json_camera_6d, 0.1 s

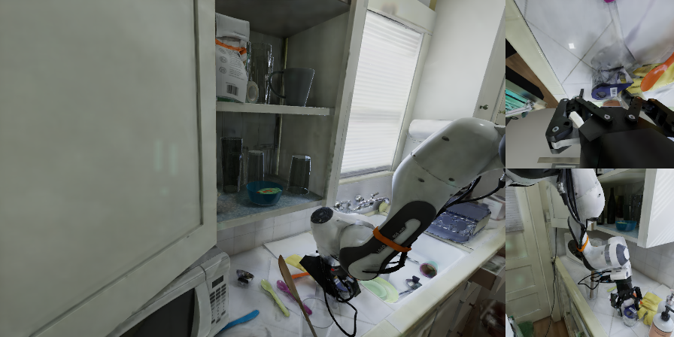R 325 425 745, 36 84 40, -39 -25 89, 87. Camera 825, 5 -96 -27
{"arm": {"position": [0.325, 0.425, 0.745], "rotation": [-0.846, 0.479, -0.237, -0.390, -0.252, 0.886], "gripper": 0.087}}

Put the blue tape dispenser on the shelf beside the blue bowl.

{"arm": {"position": [0.323, 0.434, 0.750], "rotation": [-0.852, 0.464, -0.243, -0.394, -0.263, 0.880], "gripper": 0.088}}
